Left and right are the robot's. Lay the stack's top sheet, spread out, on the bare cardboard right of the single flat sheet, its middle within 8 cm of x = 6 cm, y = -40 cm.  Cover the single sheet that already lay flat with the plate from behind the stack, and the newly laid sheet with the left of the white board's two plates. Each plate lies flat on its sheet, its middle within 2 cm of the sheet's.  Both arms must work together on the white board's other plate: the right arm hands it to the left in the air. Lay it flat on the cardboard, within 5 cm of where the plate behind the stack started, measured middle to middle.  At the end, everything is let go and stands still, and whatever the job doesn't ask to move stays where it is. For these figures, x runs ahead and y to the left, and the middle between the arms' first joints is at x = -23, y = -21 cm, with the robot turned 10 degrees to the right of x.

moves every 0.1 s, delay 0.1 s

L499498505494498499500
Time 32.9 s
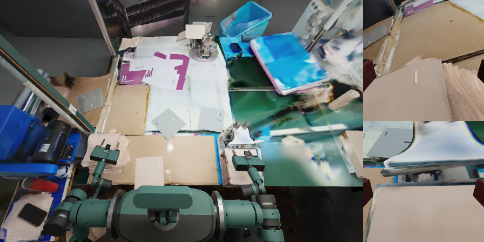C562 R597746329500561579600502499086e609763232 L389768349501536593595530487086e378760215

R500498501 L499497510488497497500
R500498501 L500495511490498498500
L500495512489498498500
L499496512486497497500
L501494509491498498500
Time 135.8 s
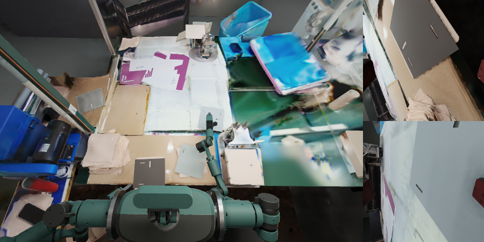C562 R560783405515549586513585449085e561759271 L425777275549564559457577452086e323712212

R487504496
R487504496
R487504496
R486504495
R487503496
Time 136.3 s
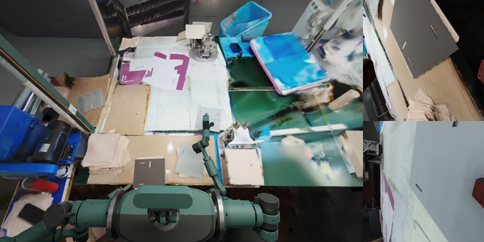C562 R553783404515549586512585449084e558757271 L425777275549564559457577452086e323712212

R487504496
R487504496
R487503496
R487503496
R487503496
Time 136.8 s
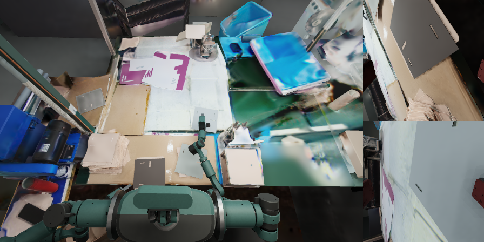C562 R547783402515549586512585449084e555756270 L425777275549564559457577452086e323712212

R488504496
R487503496
R486503496
R487504496
R488503497
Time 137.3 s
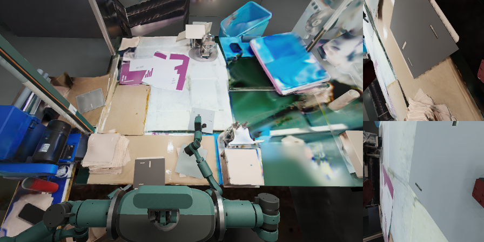C562 R540783401515550586512585449084e552755270 L425777275549564559457577452086e323712212

R487504496
R487503496
R488503496
R489503497
R490503497
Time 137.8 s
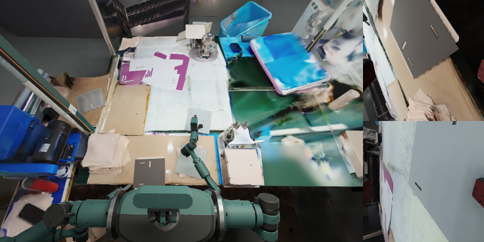C562 R533783400515550586512585449084e550753270 L425777275549564559457577452086e323712212

R491503497
R492503497
R493503497
R494503498
R494503498
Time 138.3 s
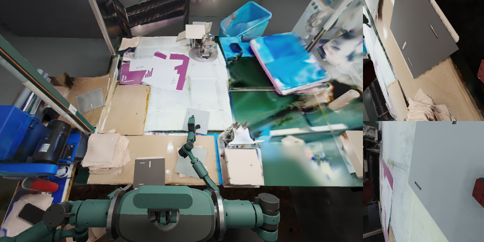C562 R529783399515550586512585449084e548752271 L425777275549564559457577452086e323712212

R495503498
R495503498
R496503498
R498497498
R500491498
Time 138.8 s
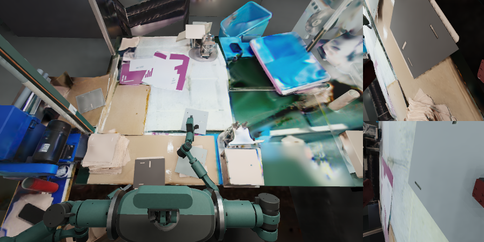C562 R527783398514550585511585448085e547752271 L425777275549564559457577452086e323712212

R500490499
R500496499
hold
hold
hold
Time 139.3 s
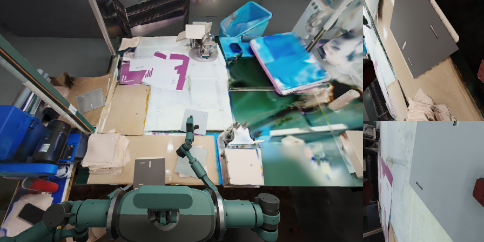C562 R527782397514552584511584447085e547752270 L425777275549564559457577452086e323712212

R503500499e500500500
R512500496497501501500e503503497
R522500490494501503500e505506493
R528498485493499505500e507508488
R528497481493497506500e509510485
R524495479494495507500e510510485
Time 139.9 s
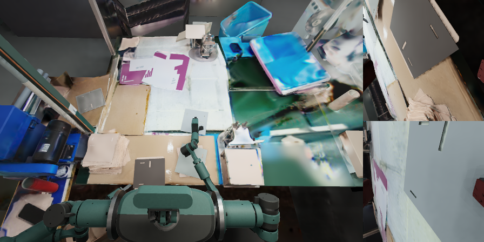C562 R537781391509560579508579439085e549754266 L425777275549564559457577452086e323712212

R519492478496493507500e510509484
R514489480498492506500e509508485
R508490483499493504500e507506489
R504493489500496503500e504503493
R502497496e501501497
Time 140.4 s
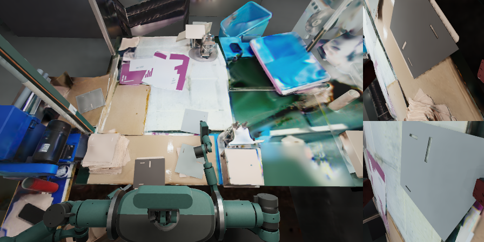C562 R543776383494563577508577437085e553758260 L425777275549564559457577452086e323712212

hold
hold
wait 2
R504505496500497500500e506504495
R514513488502491502500e517511483
R522515481505489504500e526514472
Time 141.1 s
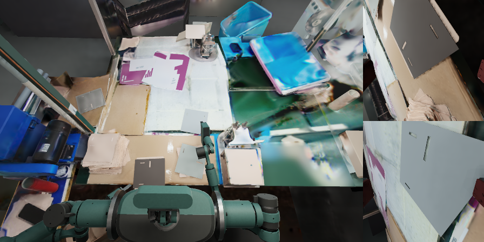C562 R546778380488562577512578439085e556759257 L425777275549564559457577452086e323712212

R520509483505492504500e522511476
R510503492502497502500e510504490
R503500499
hold
hold
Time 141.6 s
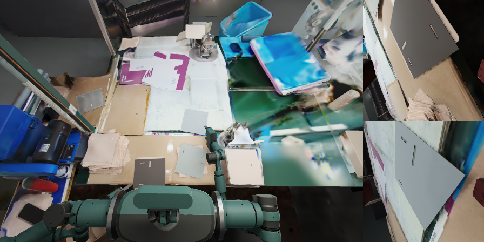C562 R551781376481559579513581443085e562763250 L425777275549564559457577452086e323712212

hold
R499505503
R499510506501500500500
R500511507
R500510506501500500500
R500508505
R499504505502500500500
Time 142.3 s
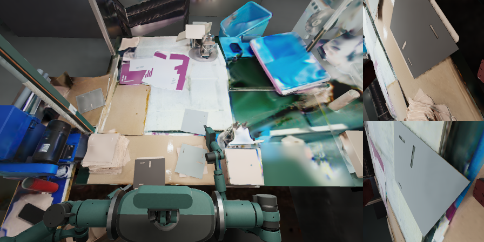C562 R551785379481557580513582445085e563763251 L425777275549564559457577452086e323712212

R497501506
R496502506
R497502506
R497502506
R497501505
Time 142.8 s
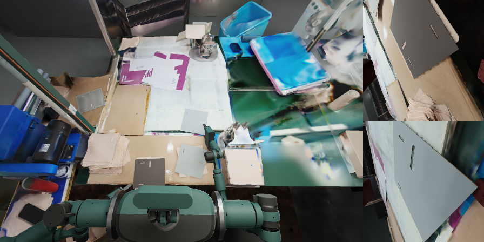C562 R549786382480556581513583446085e563763252 L425777275549564559457577452086e323712212

R497501505
R498501504501500501500
R498501504
R499501502
R499500502
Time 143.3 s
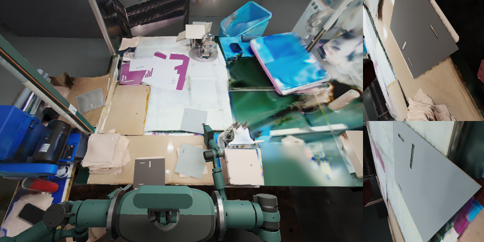C562 R548787384480555581513584446085e563763254 L425777275549564559457577452086e323712212

R499500503
R498500503
R498500503
R499500503
R499499502
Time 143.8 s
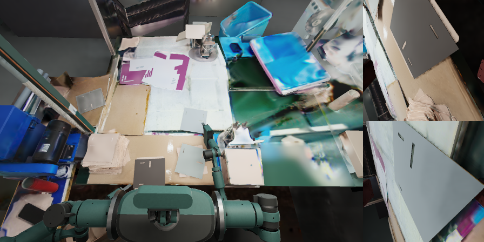C562 R548787385480555581512583446085e562763255 L425777275549564559457577452086e323712212

R499500502
R499500502
R499499502
R499500502
R499500502
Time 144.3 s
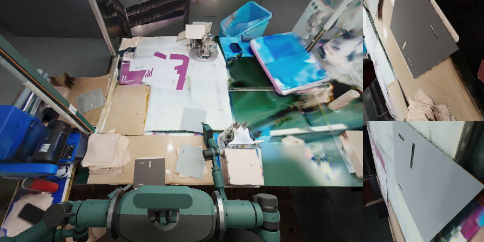C562 R547787386480555581512583446085e562762256 L425777275549564559457577452086e323712212

R499500502
R499500503
R499500502
hold
hold
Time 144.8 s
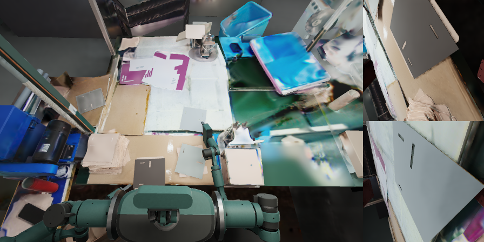C562 R547787387480555581512584446085e562762257 L425777275549564559457577452086e323712212

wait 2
R499500501500500500460
R500500500500500500460
R500499500500500500460
R500500500500500500460
R500500500500500500460
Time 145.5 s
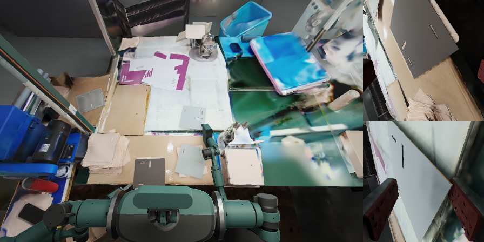C562 R546787387480555581512583446025e562762257 L425777275549564559457577452086e323712212

R500500500500500500476
R500500500500500500494
R500500500500500500494
R500500500500500500494
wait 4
R499500500e500500500
R498498499500501499494e501500499
R496495498501503498494e501500497
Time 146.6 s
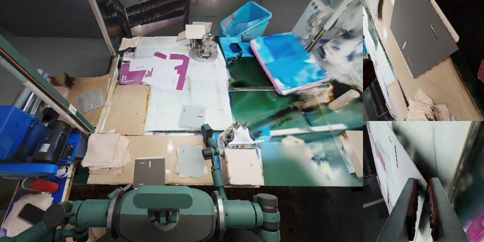C562 R546786387481555581512584446007e562762256 L425777275549564559457577452086e323712212

R492493497502504497494e501500495
R489489496503505497494e501500494
R485485494505505498494e501500492
R480481493507505498495e501500491
R475477492509504498496e501500491
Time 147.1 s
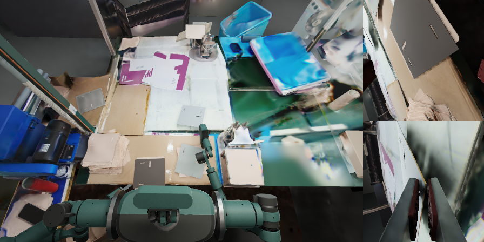C562 R540779385491549587509587452005e562762253 L425777275549564559457577452086e323712212

R471473490510503499496e500500491
R468471487511502501497e500500491
R465470485512500502500e500500491
R464471484511499503500e500500492
R466473484510499504500e499499493
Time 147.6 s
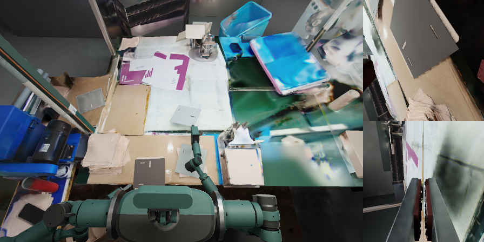C562 R523764379493530595505595470002e562762249 L425777275549564559457577452086e323712212

R471478484509498503500e500500494
R478484487507498502499e500500495
R486490492504499502499e500500497
R494496497e500500499
hold
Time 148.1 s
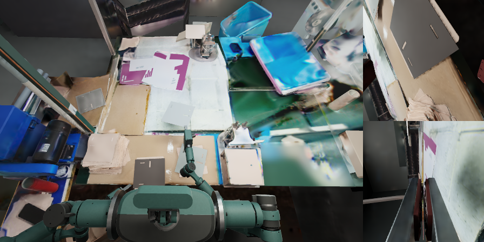C562 R513756373490520598501598480002e562762247 L425777275549564559457577452086e323713211

hold
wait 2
L501500503501499500500e503503497
L505499513504498498500e509512491
L512497526508496496500e518524486
L520494538511494493500e528538485
